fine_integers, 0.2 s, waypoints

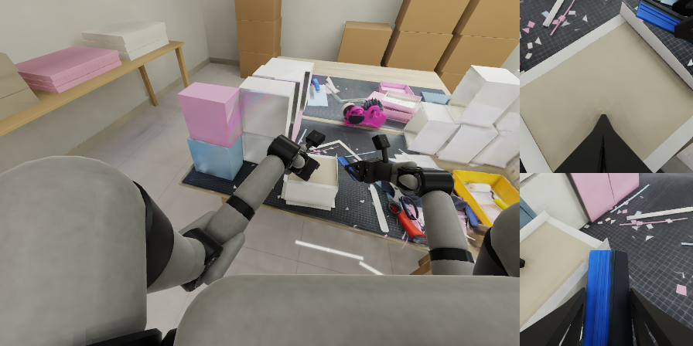R 579 -251 108, 69 53 -49, 46 -85 -26, 44. L 565 -97 108, 46 -49 -75, -73 -68 0, 0. Base. Camera 63 60 604, 70 0 -72, 1 -100 0
57876,-25105,10810,-23350,-4112,-12297,4371,56542,-9652,10801,24750,-10714,9443,0,0,0,0

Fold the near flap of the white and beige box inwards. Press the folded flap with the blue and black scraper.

58241,-23048,11428,-24171,-4690,-12070,3327,56341,-9366,10290,24889,-10674,9309,0,0,0,0
